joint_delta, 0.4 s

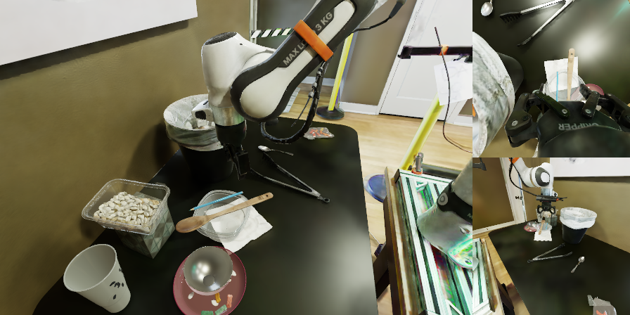R joints 7 18 1 -121 -4 136 -36, 561 74 199, -5 -6 -100, -72 69 -1, 88. Camera 349 532 630, 33 -72 -61, -92 -40 -3

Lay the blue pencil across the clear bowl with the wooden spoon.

R498499501508507487494500
